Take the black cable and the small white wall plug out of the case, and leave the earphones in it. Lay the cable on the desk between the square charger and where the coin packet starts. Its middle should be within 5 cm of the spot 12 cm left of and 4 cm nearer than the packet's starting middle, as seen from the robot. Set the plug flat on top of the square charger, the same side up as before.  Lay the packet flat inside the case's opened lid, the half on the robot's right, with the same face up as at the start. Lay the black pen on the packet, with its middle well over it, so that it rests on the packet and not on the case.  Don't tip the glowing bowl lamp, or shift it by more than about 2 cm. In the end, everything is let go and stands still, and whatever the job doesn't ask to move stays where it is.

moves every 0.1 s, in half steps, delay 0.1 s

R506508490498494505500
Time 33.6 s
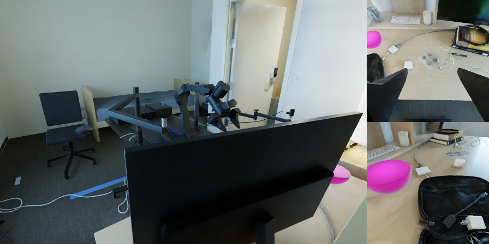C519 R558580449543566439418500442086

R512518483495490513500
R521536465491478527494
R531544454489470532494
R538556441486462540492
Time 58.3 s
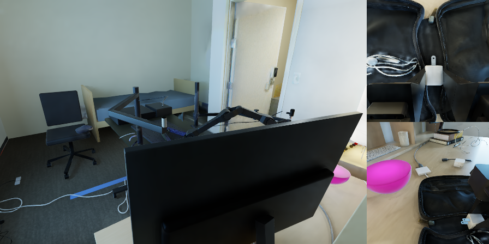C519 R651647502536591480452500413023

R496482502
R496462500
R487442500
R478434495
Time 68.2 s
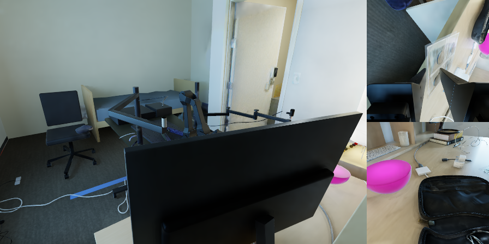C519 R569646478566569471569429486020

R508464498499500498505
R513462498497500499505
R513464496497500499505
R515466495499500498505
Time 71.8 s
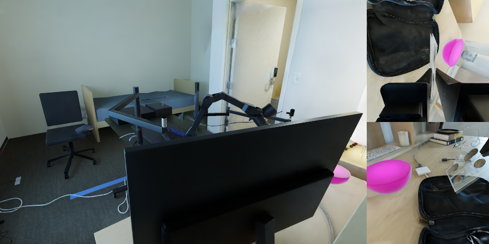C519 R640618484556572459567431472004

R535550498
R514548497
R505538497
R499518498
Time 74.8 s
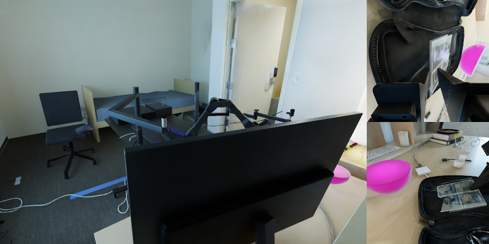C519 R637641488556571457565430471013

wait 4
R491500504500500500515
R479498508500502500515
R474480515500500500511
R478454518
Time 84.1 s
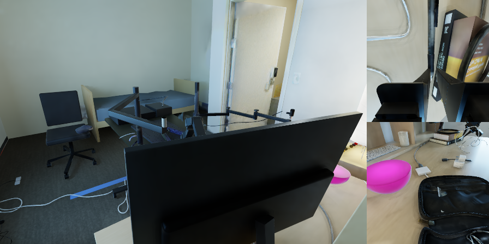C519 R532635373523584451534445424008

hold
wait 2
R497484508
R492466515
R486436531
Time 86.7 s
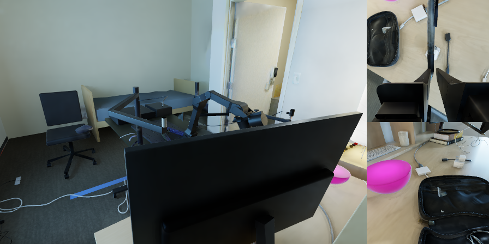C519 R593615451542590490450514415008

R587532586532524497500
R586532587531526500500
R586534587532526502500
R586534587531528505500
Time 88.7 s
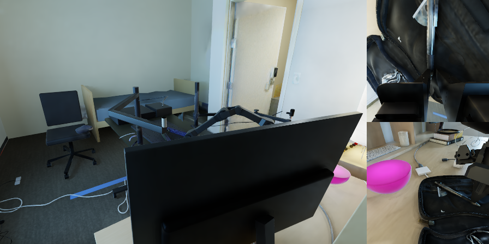C519 R639646493535592515415539463011

R497478499500500500506
R497460499
R485430492499500498506
R471410487
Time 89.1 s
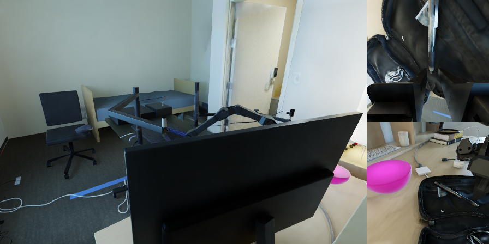C519 R638641493535592516415538463020

R468406485
R469414486
R478440491500500500505
R485456496500500500505
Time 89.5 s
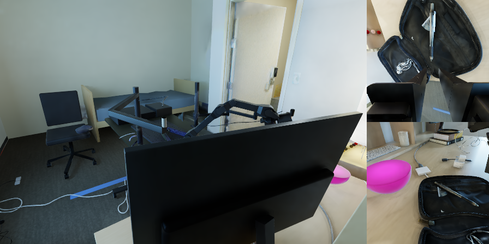C519 R632622490535592515415539463023

R495478498
R497492499
hold
hold
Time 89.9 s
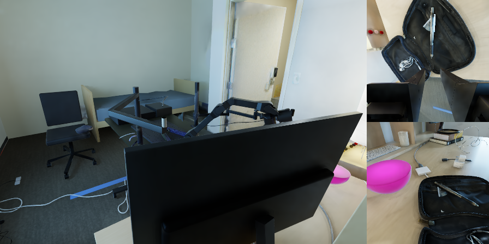C519 R631620490535592515415538463026

hold
hold
R507508496492502502500
R515518495486502503500
R527536487471504505500
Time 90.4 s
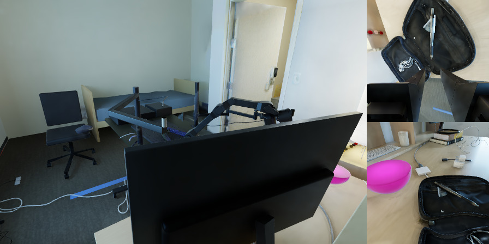C519 R632621489535593513415537462026

R535550480459506507500
R541560480451508504500
R542560477450510502500
R536554478459508503500
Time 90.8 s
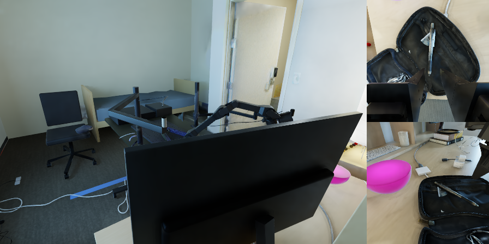C519 R639631486532594485413522456026

R527548482470508502500
R520536486481506498500
R513530489488504499500
R510528493492502502500
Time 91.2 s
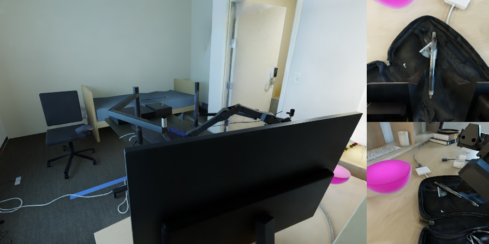C519 R644639483531589465411514456026

R509528491
R509528491
R507526492
R504516494
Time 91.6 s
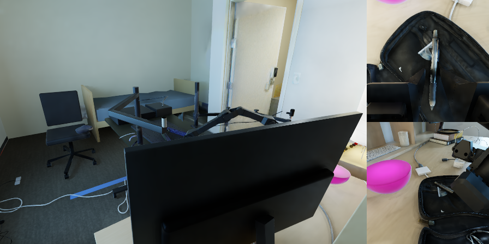C519 R646646481529588463411512457026

R501506497
R500502500499500498495
R500504500500500500495
R500504500500500500494
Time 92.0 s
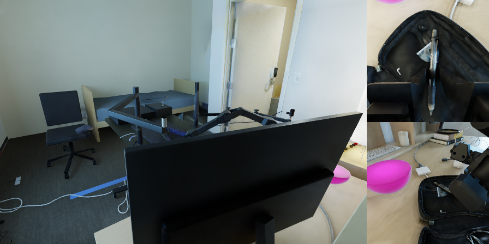C519 R646646481530588463411513457018

R500502500500500500494
R498504501498500501494
R500502500500500500495
R500502500500500500495
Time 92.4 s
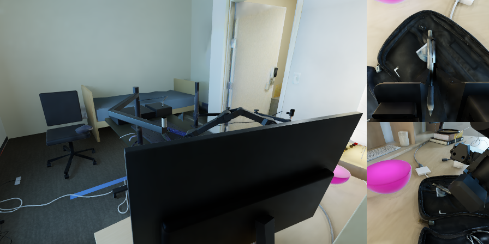C519 R646646481530587462411512457010

R500500500500500500495
R500502500500500500495
R498500501500500500495
R497500499501500502495
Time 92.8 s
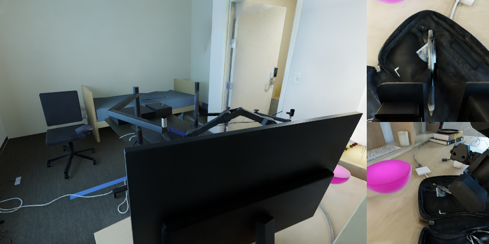C519 R646646481531587462411513457008

R498490501501496502507
R501478502500492500500
R500480500500480500500
R500484500500472500500
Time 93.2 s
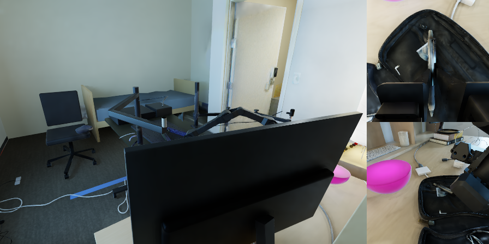C519 R646645481531588464413511453009

R498496501501462502500
R499496503501456502500
R498496501501452502500
R496496502501450502500
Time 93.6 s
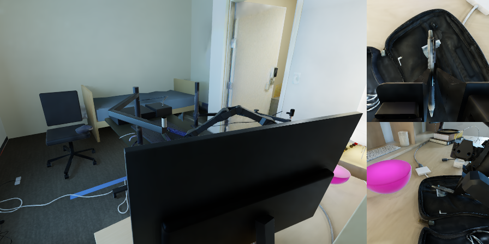C519 R645644481538589475428511431009

R498498501503454501500
R498498501501458502500
R500498500500468500500
R500504500500478500500
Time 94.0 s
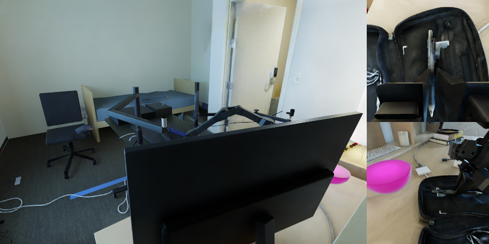C519 R645644481542590489452512413009

R501510502500488500500
R500514500
R501508497
hold
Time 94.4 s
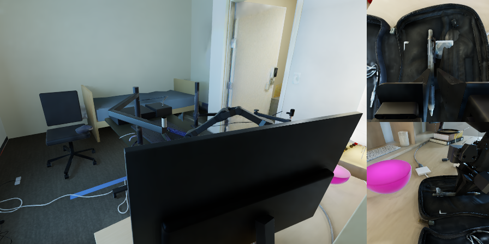C519 R645646482543590493459512410009

hold
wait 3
R500500500500500500514
R498498501501500502510
R496480500500500500506
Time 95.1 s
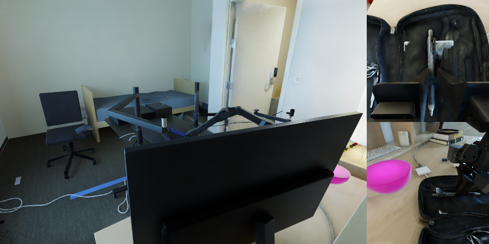C519 R645646482543590493459513410018

R494462496
R480430501500500500506
R469404504
R463402507499498498505
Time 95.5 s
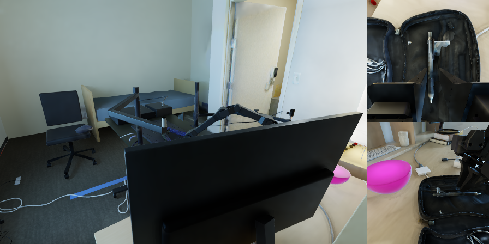C519 R641635482542591493459512410021

R467412505
R475438503
R483454502
R492476502
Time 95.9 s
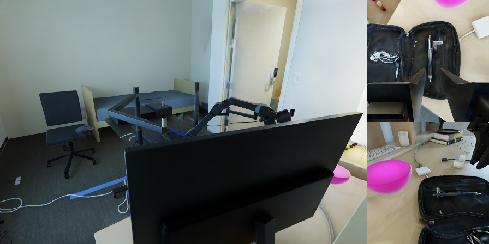C519 R636623483542591493459512409025

R498488501
R502494499
R502494499
R502494499
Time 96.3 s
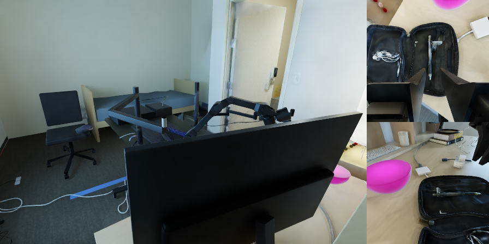C519 R636621483542590493459512409025

R500496500
R500496500
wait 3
R506512499498502501500
R513528500494502501500
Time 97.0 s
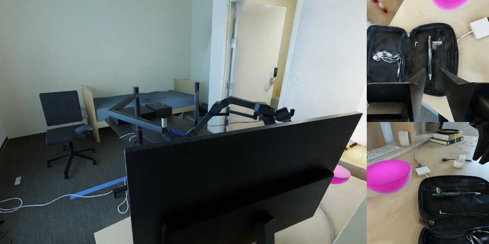C519 R636621483543590493459512409025

R521552503490500503500
R528572502487500504500
R527572500488502504500
R524564499490502503500
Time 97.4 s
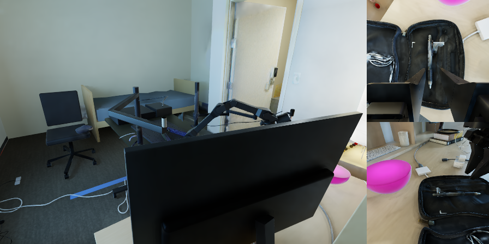C519 R641634483541590486459504409025

R518548500494500501500
R513536498496500500500
R510530497
R510530497
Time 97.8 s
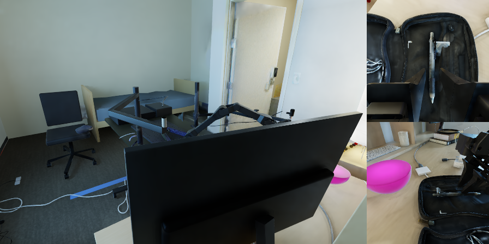C519 R644642483541590483459501409025

R508530498
R508524498
R504514498
R502506499
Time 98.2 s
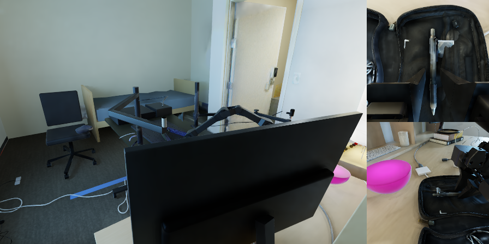C519 R645646483541590483459501409025

R500504500498500501495
R500504500498500501495
R500502500498500501494
R500502500501500502494
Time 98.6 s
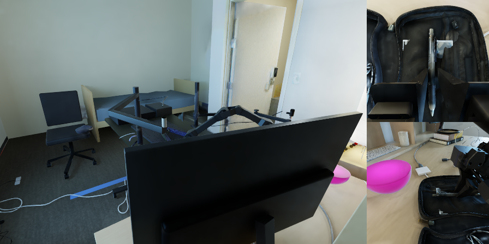C519 R645646483541590482459500409019

R500500500501500502494
R500502500500500500495
R500502500500500500495
R498504501501500502495
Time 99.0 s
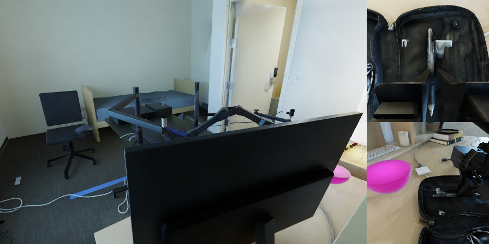C519 R645646482540590482459500409009

R500500500500500500495
R500500500500500500495
R499500498500500500495
R498490501500494500507
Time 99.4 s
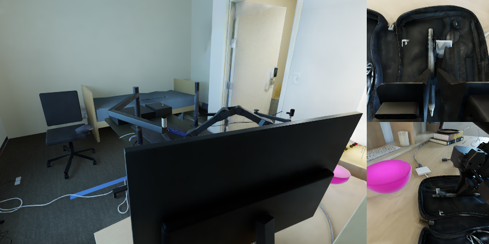C519 R645646482540590482459500409009

R498480501498490501500
R498482501499480503500
R501486502500472500500
R501492502500462500500
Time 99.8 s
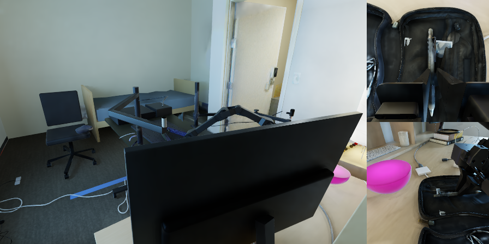C519 R645644483541591487471500404009

R499496503499456503500
R499496503499458503500
R499496503499462503500
R501500502498470501500
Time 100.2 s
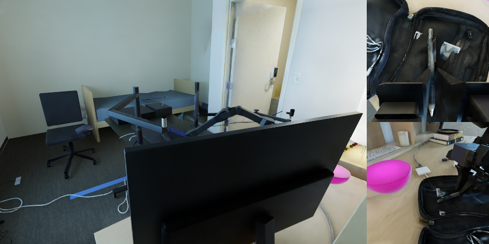C519 R644644483541591498495500400009

R501504502498474501500
R500512500498484501500
R500514500500494500500
R502506499
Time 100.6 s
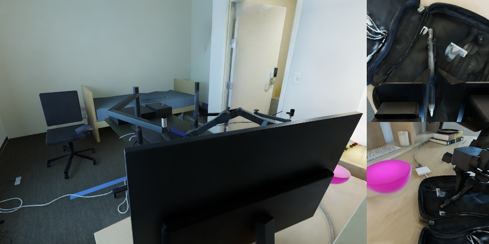C519 R644646483540592504511500401009

hold
hold
hold
R500498500500500500514
R500496500500500500510
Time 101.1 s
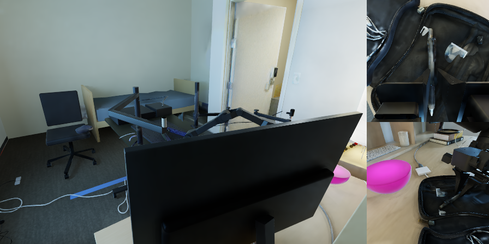C519 R645646483540591504511500401011

R497478499500500500505
R495464498
R481430498500500500507
R470406497
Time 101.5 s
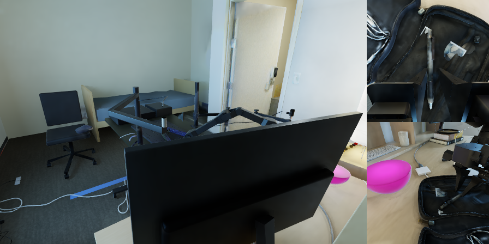C519 R643642483539592504511500401020

R464402495
R469412495
R477436498
R484454499
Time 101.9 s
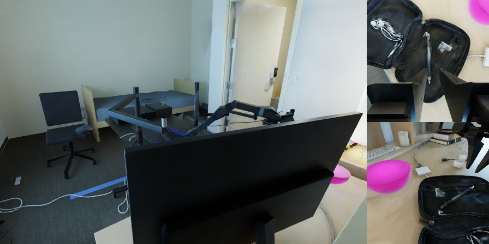C519 R637624482539592504510500401021

R493476499
R497488499
R500494500
R500496500
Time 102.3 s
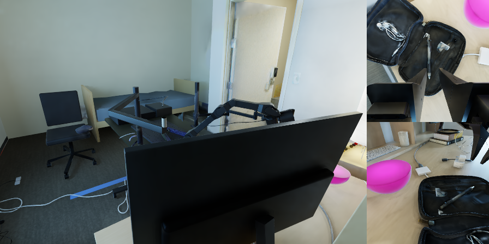C519 R636621482539592504510500401021

R500494500
R500496500
hold
hold
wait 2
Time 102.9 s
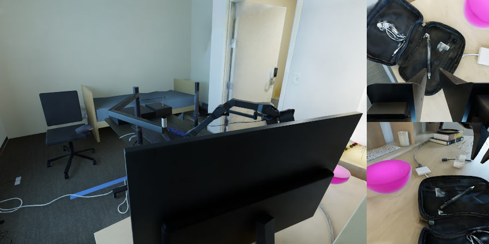C519 R636621482540592504510500401021

hold
hold
hold
hold
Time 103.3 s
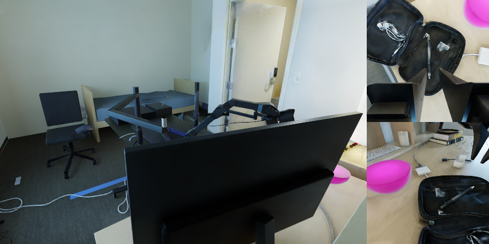C519 R636621482540592504510500401021

hold
hold
hold
hold
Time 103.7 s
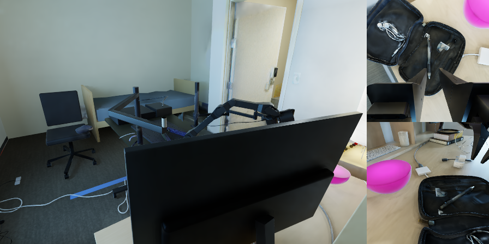C519 R636621482540592504510500401021

hold
hold
hold
hold
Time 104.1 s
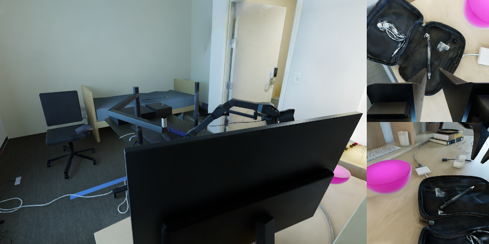C519 R636621482540592504510500401021

done
